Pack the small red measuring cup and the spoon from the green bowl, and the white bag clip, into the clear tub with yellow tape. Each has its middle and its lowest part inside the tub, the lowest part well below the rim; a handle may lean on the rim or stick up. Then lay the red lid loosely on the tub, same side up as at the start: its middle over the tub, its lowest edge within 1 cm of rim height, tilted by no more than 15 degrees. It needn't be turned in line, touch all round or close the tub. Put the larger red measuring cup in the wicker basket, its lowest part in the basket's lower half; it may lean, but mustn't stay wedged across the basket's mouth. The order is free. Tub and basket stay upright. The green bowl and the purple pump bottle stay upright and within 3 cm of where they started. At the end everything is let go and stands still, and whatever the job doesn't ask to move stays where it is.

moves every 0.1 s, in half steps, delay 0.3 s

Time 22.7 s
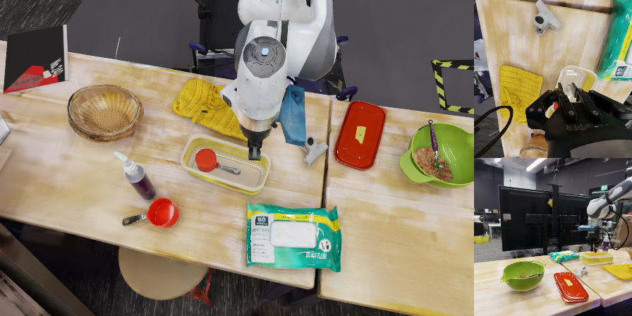C564 R514679347501600507500507400028e529578457

R597482498505460487500
R599484497505458487500
R592486498505462487500
R597486498505460487500
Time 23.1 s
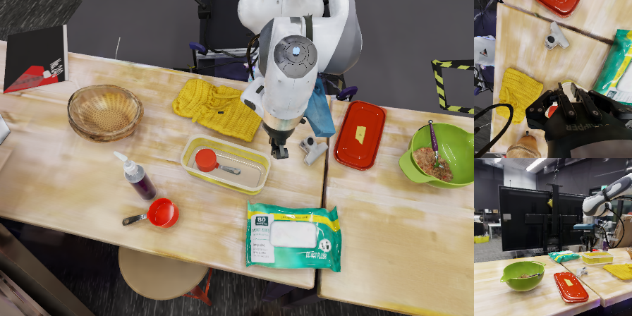C564 R527676348502599510518509402028e530578458

R599488497506458485500
R594490494505462487500
R597494493507460488500
R601496491508458486500
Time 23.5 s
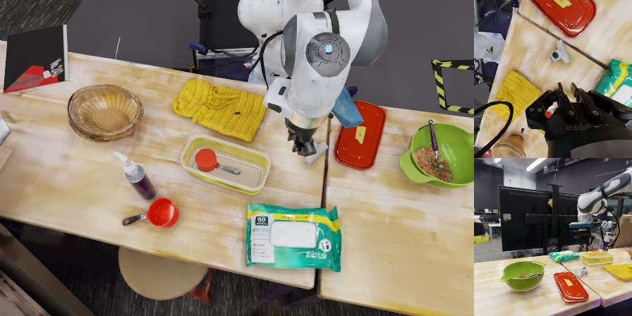C564 R540674349502599513537511408028e531578458

R594500490508462486500
R597500489509460487500
R601502489509458487500
R594502490509462487500
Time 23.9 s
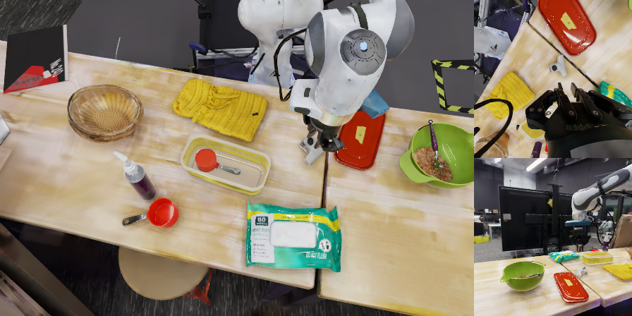C564 R553672351503599515553512416028e532578456

R599502490509462487500
R603502490509460487500
R596504491508462486500
R601506491509460487505
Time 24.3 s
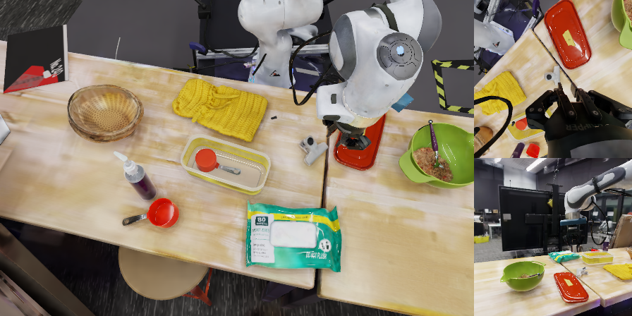C564 R565671351502598519568513428028e533579452

R604506493509458487505
R596506491509462487500
R601508489509460487500
R605510491509460487500
